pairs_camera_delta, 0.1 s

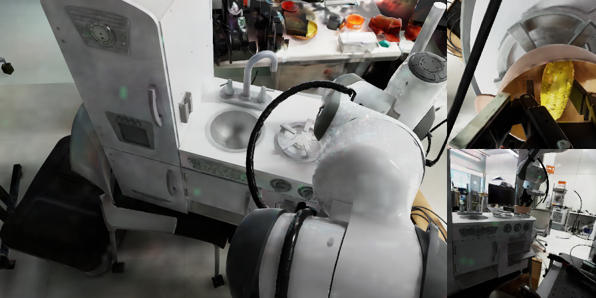R 377 -11 917, 11 37 92, -92 -32 24, 44. Camera 1047, 0 -60 -80

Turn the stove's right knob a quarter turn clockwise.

position x=+1 y=-4 z=+3 rotation rx=+0.3 ry=+0.2 rz=-0.2 grip=+1
